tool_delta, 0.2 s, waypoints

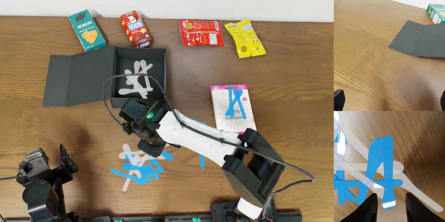R 23 861 202, 1 100 0, 48 -1 88, 28. L -278 789 150, -34 39 85, 91 -8 40, 90. Camera 924, 6 94 34, 100 -7 0

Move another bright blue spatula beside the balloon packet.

R499497504501498500501 L500500500
